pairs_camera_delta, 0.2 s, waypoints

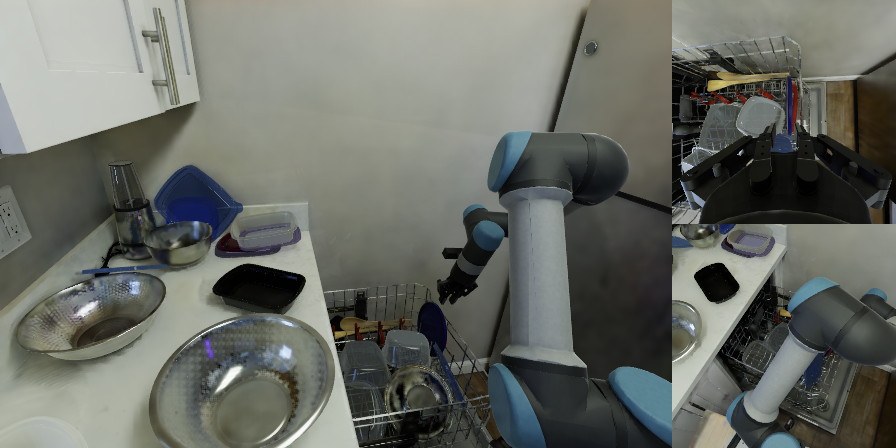R 367 245 1060, -18 77 61, 97 5 23, 29. Camera 534, 1 -91 -41

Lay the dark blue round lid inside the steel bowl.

position x=+11 y=+3 z=+12 rotation rx=+0.4 ry=+1.2 rz=-0.3
